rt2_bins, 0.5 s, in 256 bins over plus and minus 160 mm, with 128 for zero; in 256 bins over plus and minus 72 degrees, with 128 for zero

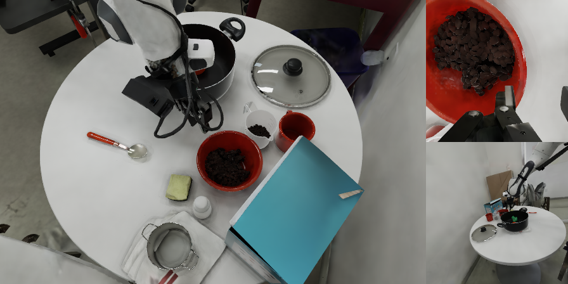R 774 -57 102, 35 7 -93, -92 -14 -36, 43. Camera 1065 -239 674, -36 28 -89, 61 79 0

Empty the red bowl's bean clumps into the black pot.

0 138 130 103 128 128 128 127
